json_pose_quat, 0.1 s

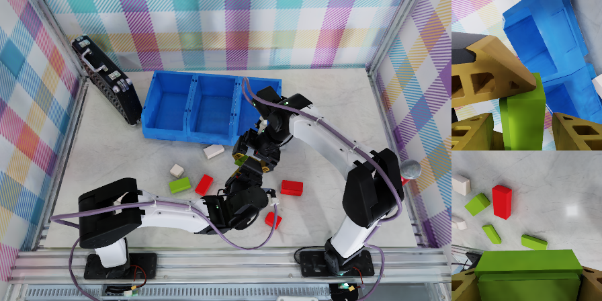R 250 -60 159, -13 48 -87, -29 -85 -43, 63. L 244 -57 158, 95 -19 -25, -13 49 -86, 46. Camera -165 -12 950, 50 1 -87, -1 -100 -2
{"right": {"position": [0.250, -0.060, 0.159], "rotation": [0.239, -0.957, 0.128, 0.101], "gripper": 0.063}, "left": {"position": [0.244, -0.057, 0.158], "rotation": [0.487, -0.344, 0.712, -0.371], "gripper": 0.046}}

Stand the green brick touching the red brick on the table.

{"right": {"position": [0.250, -0.063, 0.162], "rotation": [0.239, -0.957, 0.127, 0.101], "gripper": 0.022}, "left": {"position": [0.228, -0.052, 0.162], "rotation": [0.486, -0.346, 0.713, -0.369]}}
